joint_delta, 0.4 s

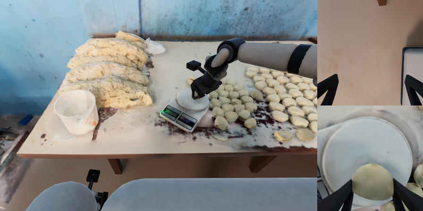R joints -65 33 -67 -81 78 57 6, 556 -114 71, 26 18 -95, 58 -82 1, 49. L joints 53 28 16 -129 2 54 -4, 238 339 -227, 32 22 -92, -2 -97 -24, 89. Torso joints 704. Base. Camera 62 60 515, 70 -1 -72, -1 -100 0

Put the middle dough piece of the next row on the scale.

R495466495539495500500499 B500500500
